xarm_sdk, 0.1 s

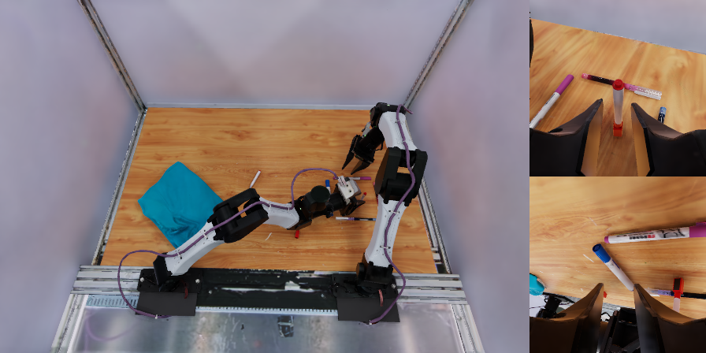R 390 -288 77, -6 34 -94, -42 -86 -29, 30. L 272 -312 77, 35 -94 -2, -94 -35 0, 29. Camera -178 -12 970, 51 3 -86, 3 -100 -1
right.set_servo_cartesian([390.0, -288.1, 76.6, -163.0, 11.5, -22.4])
right.set_gripper_position(296)
left.set_servo_cartesian([272.1, -312.0, 76.9, 171.3, -89.0, -60.6])
left.set_gripper_position(285)

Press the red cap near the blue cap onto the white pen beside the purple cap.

right.set_gripper_position(302)
left.set_servo_cartesian([266.3, -300.3, 109.9, 163.6, -88.5, -52.9])
left.set_gripper_position(291)
